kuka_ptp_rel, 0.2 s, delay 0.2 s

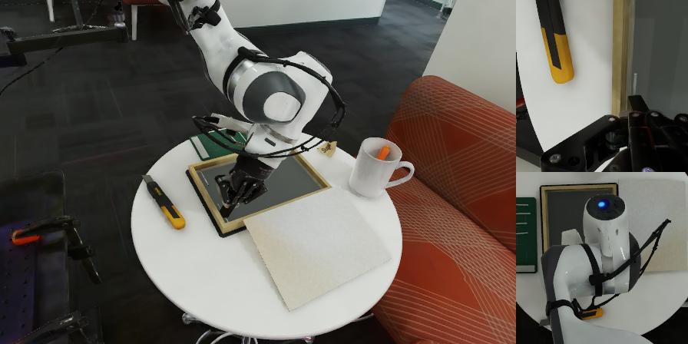R joints -3 41 6 -106 -5 119 92, 500 28 24, -47 -1 -88, 88 5 -47, 1. Camera 326 -390 551, 37 64 -67, 90 -43 9

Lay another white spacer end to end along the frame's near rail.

PTP_REL {A1 -0.19, A2 -0.05, A3 0.01, A4 -0.26, A5 0.13, A6 0.32, A7 -0.15}
GRIP(0.0)
